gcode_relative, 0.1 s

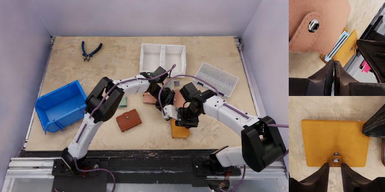R 186 -184 47, -3 29 -96, 100 5 -2, 19. L 239 -124 34, -37 -70 -61, -27 -55 79, 0. Camera -162 10 959, 48 0 -88, 0 -100 0

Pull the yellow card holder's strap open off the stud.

T1 G91 G1 X0.0 Y-1.6 Z0.4 A3.2 B0.2 C-0.1 S0.0
T2 G91 G1 X0.0 Y0.0 Z0.0 A0.0 B0.0 C0.0 S0.2
